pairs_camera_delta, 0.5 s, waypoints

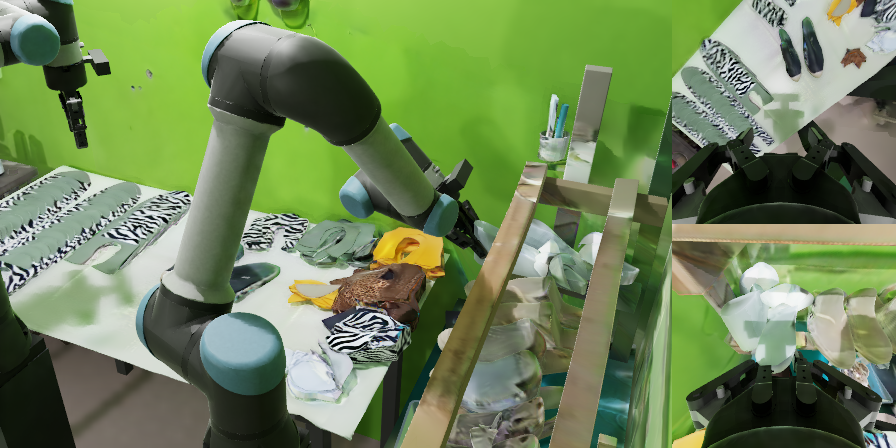R 292 44 1392, 67 73 13, -36 48 -80, 25. L -516 -176 1389, 0 86 52, 44 46 -77, 85. Camera 937, 0 -86 -52

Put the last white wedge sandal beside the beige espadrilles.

R: position x=+11 y=-4 z=-7 rotation rx=+2.5 ry=-3.4 rz=+5.5 grip=-25 | L: position x=+0 y=+0 z=+0
